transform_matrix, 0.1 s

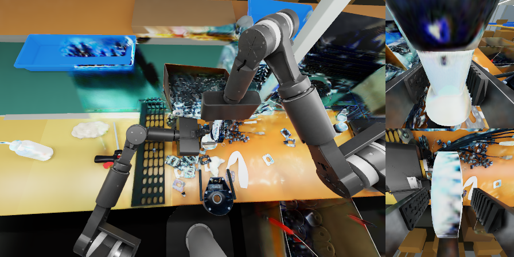R 528 -9 268, -9 0 -100, 0 -100 0, 57. L 524 -2 150, 0 -96 -26, -100 0 0, 40. Camera 323 120 735, 38 -7 -92, -5 -100 6
right matrix: 0.996 0.000 -0.085 0.528 0.000 -1.000 -0.002 -0.009 -0.085 0.002 -0.996 0.268; gripper: 0.057
left matrix: -0.002 -1.000 0.002 0.524 -0.265 -0.002 -0.964 -0.002 0.964 -0.002 -0.265 0.150; gripper: 0.040

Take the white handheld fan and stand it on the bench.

right matrix: 0.996 0.002 -0.084 0.525 0.002 -1.000 0.000 -0.015 -0.084 0.000 -0.996 0.302; gripper: 0.058
left matrix: 0.000 -1.000 0.001 0.522 -0.258 -0.001 -0.966 -0.004 0.966 0.000 -0.258 0.151; gripper: 0.000
